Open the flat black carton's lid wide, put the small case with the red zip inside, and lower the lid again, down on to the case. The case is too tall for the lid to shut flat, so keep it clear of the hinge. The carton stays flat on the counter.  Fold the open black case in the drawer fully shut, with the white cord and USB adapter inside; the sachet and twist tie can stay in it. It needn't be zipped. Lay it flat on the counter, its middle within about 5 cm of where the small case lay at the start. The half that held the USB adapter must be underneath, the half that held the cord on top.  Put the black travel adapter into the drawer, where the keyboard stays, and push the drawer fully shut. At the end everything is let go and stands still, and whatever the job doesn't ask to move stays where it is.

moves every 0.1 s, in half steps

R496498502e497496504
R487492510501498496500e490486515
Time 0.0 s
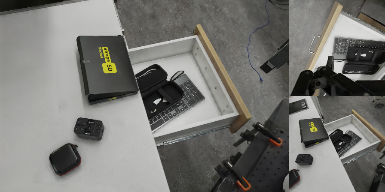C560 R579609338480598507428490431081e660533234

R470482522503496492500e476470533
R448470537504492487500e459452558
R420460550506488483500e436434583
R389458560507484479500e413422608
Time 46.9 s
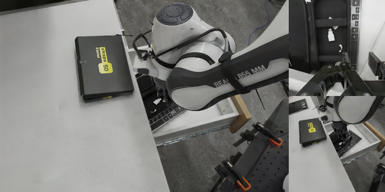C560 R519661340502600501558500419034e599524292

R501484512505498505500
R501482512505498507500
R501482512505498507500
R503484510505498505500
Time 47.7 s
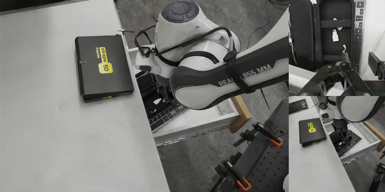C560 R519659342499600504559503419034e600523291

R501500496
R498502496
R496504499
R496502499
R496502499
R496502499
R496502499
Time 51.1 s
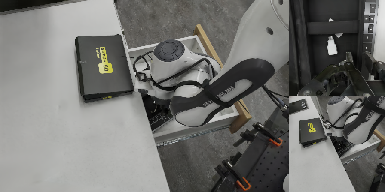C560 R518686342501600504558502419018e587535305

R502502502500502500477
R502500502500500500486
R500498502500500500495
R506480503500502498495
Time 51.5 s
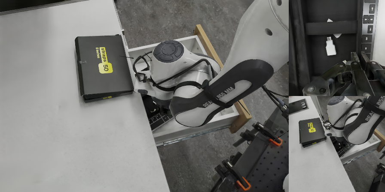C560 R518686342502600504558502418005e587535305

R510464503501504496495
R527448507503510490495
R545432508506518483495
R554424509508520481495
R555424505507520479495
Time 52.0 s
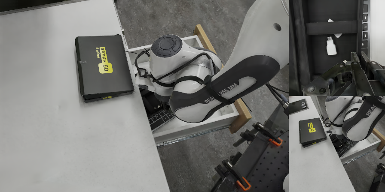C560 R522682344508600505551500414005e588533303

R544438499506514485495
R532454494505508489495
R523468493503504494495
R523476491
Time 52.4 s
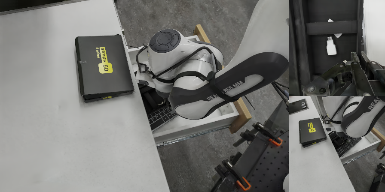C560 R524678345512599507547500412005e590531300

R521478491
R521478491
R517478492
R511480493
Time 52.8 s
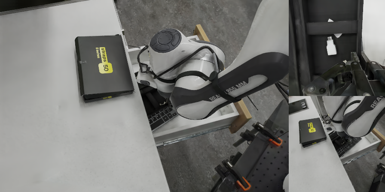C560 R526676344513599507547500412005e591530299

R507486495
R504494498
hold
R498506500
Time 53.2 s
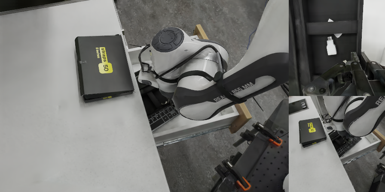C560 R527674343514599508547500412005e593528297

R496506502
R496506502
R494506503
R494506503
R494506503
R494506503
R494506503
R494506503
R494504503
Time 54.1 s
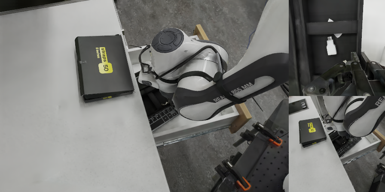C560 R528675343514599507547500412005e592528297

R494502503
R494500503
R496500502
hold
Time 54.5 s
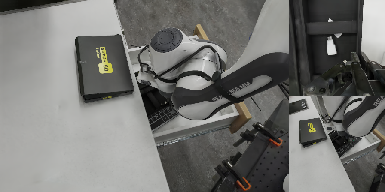C560 R527675343514599507547500412005e592529298

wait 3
R524476501505502493495
R547454504513506488495
R563414502516512484495
R570376497518518484495
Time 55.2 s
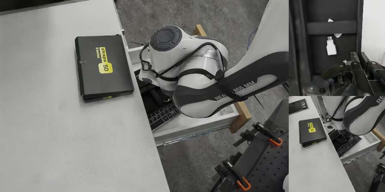C560 R530671345519598510544501410005e594527295

R563340484515524490495
R553316475513528494495
R520316451508534501495
R492324433505538505495
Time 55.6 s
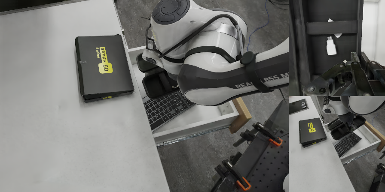C560 R534648345522597513530506405005e604520284

R442364408499538508495
R400400395493538509495
R372434391489538509495
R358456393487536510495
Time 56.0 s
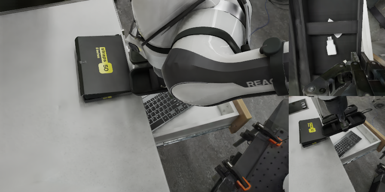C560 R520631331517598508511506401005e608519278

R348468398485536510495
R345476400485536508495
R341480401485534506495
R338482399485532506495
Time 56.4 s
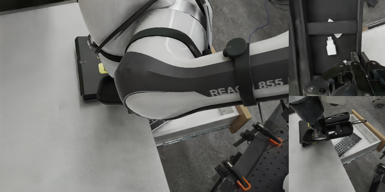C560 R498627317510599501493502400005e599522281

R336484397485532506495
R336486397485530506495
R338490397484528504495
R336494395486528504495
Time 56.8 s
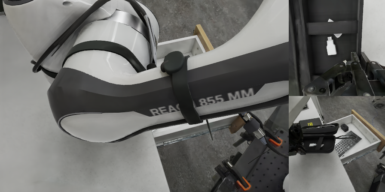C560 R474625303504600495479496402005e586528284

R336498395486526504495
R334502396486526504495
R339508401486524504495
R343514407488522503495
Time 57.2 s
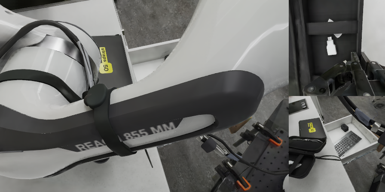C560 R451625287498599489467489406005e572538285

R385550436486516504495
R423582461486510504495
R460590483471506510495
R474580489454502520495
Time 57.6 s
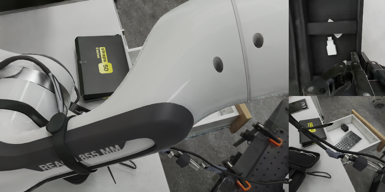C560 R439635281493598481461480410005e563549287

R492534497435500530495
R509496511428496535495
R526466527424496538495
R532452534422496540495
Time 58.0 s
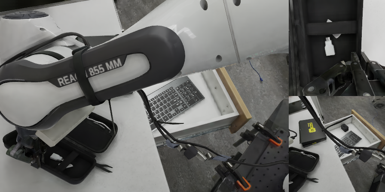C560 R438636284478582448467443425005e567550300

R532454528430496537495
R529460521438496534495
R522476499456494522495
R516486482473494513495
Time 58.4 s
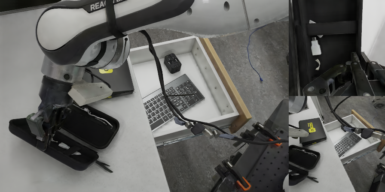C560 R441631292467561428476421444005e573551312

R501508458505494495495
R492524438532494482495
R485542431553494471495
R481552430564498464495
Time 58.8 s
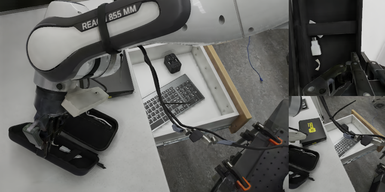C560 R440636287474572436472431433005e570552308

R484550439564498466495
R486548455559500469495
R492530481540502479495
R500514498523502487495
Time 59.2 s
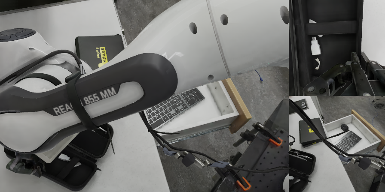C560 R437643278485589458465455418005e563552296

R507506509509502491495
R510502513503500494495
R509502511501498494531
R510500503501498494531
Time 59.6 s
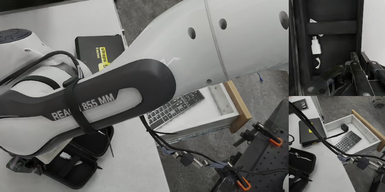C560 R437643280486591460463458417010e562552295

R506500497501498496530
R503502494502498498521
R503506494500500498513
R501506496500500498505
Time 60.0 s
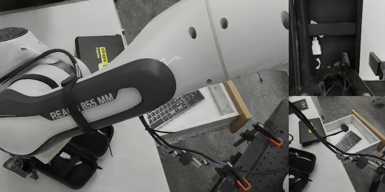C560 R438642280488591460464458417036e562552295

R502506498
hold
hold
hold
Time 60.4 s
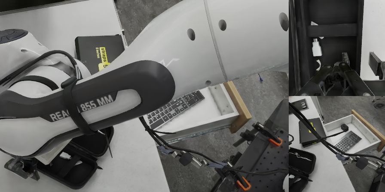C560 R438643280488591460463459417036e562552295

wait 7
R504472514
R507444527
R526438563498502502511
R546440597498502502511
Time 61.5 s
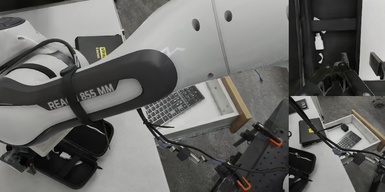C560 R438638285487591461462459417042e563552296

R568456623499502504522
R581472633497500506514
R591486632495500507526
R596494627495500507518
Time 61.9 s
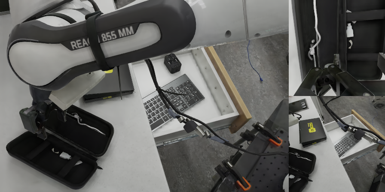C560 R445634307483590461460457419067e569548302

R585512600497498506518
R574528577497498506510
R552552532499496504508
R530568500499496504500
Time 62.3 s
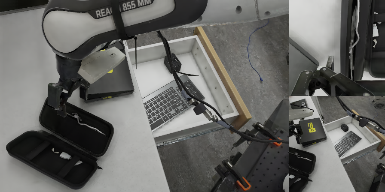C560 R454639320482589459460455420081e574547307

R511566474501496506500
R497560462501496506500
R489538457501496506500
R482520454501496508500
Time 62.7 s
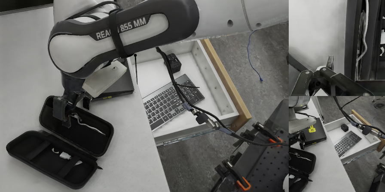C560 R454647315483589459460455420081e572548307

R480492456501498508500
R483472458501500506500
R485454460
R485438460
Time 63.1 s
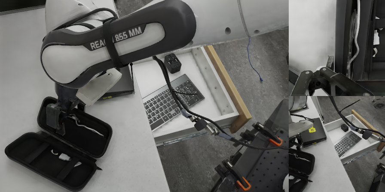C560 R451645310482590459462455419081e571548305

R484430454
R485426447
R487428441
R486430437
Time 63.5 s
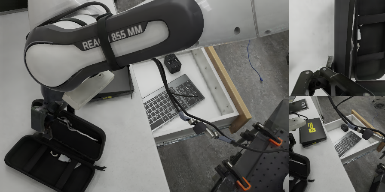C560 R447636304481590460462455419081e571545301

R483440432
R481448428
R478462418
R475472410
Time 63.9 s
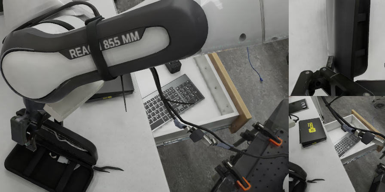C560 R442630294480589460462455419081e570544298

R472492403
R467508399
R464530408
R460548418
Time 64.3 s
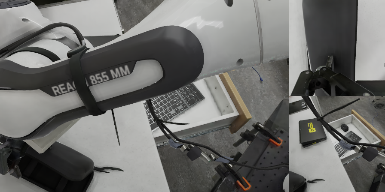C560 R438630280482589459462455419081e567546293

R462558438
R466562454
R472554473
R478542487
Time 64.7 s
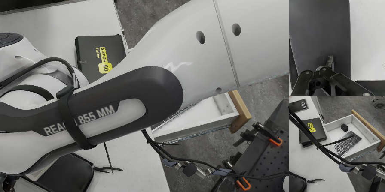C560 R435638271483589458462455419081e563550292

R481532494
R483528496
R486518498
R486512500
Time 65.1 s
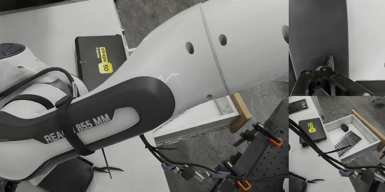C560 R434642270483589458462455420081e561552292

R488506501
R488504503
R490504503
R490504503
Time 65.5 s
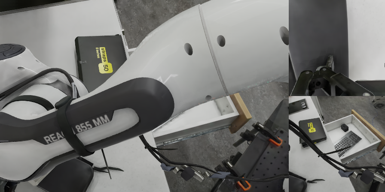C560 R434642271482589458462455420081e561552292

R492504501
R496504500
R498504498
hold
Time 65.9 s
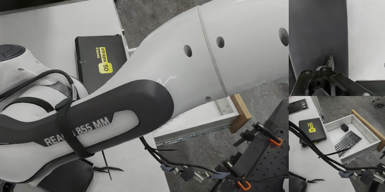C560 R433642271481589459462455419081e561552292

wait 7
R502484498500490504500
R501464496503480508500
R499466490506450517491
R497470490509422527491
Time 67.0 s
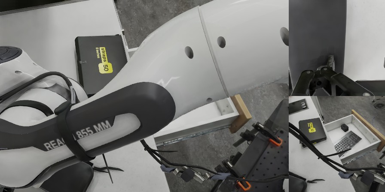C560 R432641269481589459474456414076e561553292

R497480492512402533486
R497488494512394533494
R495492495512390535488
R495492495512388535493
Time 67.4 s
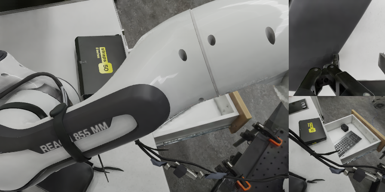C560 R431641266486590459527463411061e558557293

R495490493512388535488
R495488493512388535493
R495490495512390533489
R493494495512392533494
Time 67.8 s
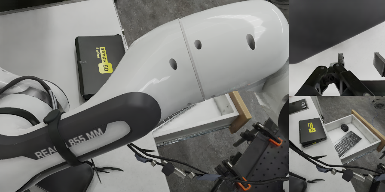C560 R431643264491591460574479436048e555563293

R496518502509418525494
R499542508506442515500
R506554517503464508500
R509556523500478504500
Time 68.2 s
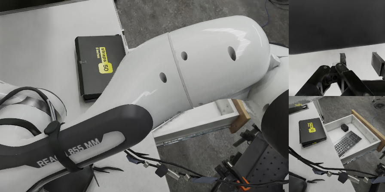C560 R431651263495592461590487458044e553568293

R510534533500486502500
R511512543500490502500
R516492550500492502500
R522486560502494502500
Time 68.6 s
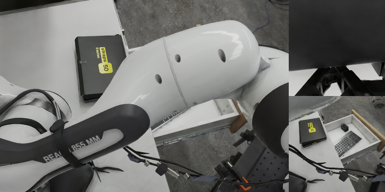C560 R431655266495592460591488461044e552571295

R529488571
R538490578
R538490566502494500500
R537492552504494500500
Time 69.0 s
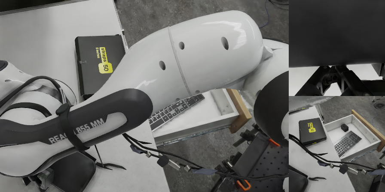C560 R432655272494591459591488460044e554570298

R525480521504494500500
R514466496504494500500
R513438492504492500500
R511410493504494500500
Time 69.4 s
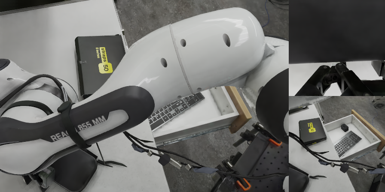C560 R432654272494591459591489461044e554569299

R512400499504494498500
R517400504503496496500
R519424508503496494500
R519446508501498494500
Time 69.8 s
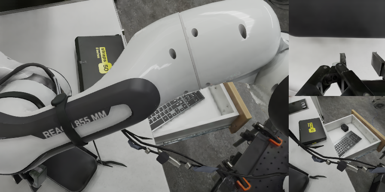C560 R432644271493592461592491462044e555565297

R521464505501498494500
R521472503501498494500
R521472503499498494500
R521472503499498494500
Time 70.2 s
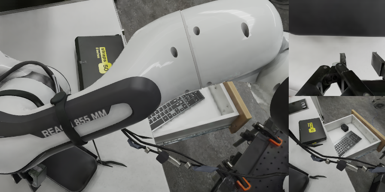C560 R432643271493592461592491462044e556565297

R519474504499498494500
R513480506
R507488507
R503498506
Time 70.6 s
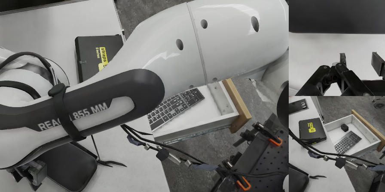C560 R434639272496592461592488462044e556563297

R500504502
R498508498
R498506496
R498504496
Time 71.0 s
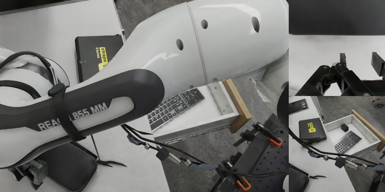C560 R434640272496592461592488462044e556563297

R498502498
R496502500
R496502500
R496502500
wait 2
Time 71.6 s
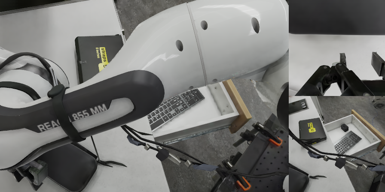C560 R434640272496592461592488463044e556563296

R498470500
R498438500
R533424524500504500500
R570422544498508500500
